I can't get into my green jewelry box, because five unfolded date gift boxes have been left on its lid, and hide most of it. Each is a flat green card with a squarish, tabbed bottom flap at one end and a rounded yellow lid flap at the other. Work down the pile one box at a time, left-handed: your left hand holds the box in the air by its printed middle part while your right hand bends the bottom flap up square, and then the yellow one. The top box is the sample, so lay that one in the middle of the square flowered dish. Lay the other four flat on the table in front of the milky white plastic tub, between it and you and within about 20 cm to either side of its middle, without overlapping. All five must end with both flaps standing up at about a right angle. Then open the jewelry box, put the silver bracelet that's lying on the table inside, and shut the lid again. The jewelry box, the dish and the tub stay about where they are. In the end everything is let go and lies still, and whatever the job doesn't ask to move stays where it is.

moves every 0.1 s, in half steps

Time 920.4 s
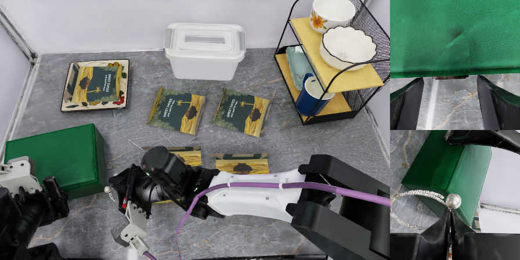C561 R448647298409541490458413525003 L413659293480561577597502524058

R476444507515494519498
R479442511513496517498
R479442511513496517498
R481444511513496517498
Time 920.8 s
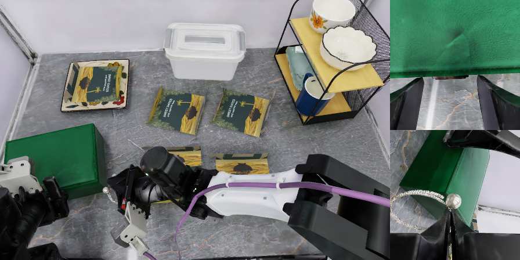C561 R448647298409540490458412524003 L413659293480561577597502524058

R481444511513496517498
R486452509511498515498
R492464508508498510498
R496478504504500506498
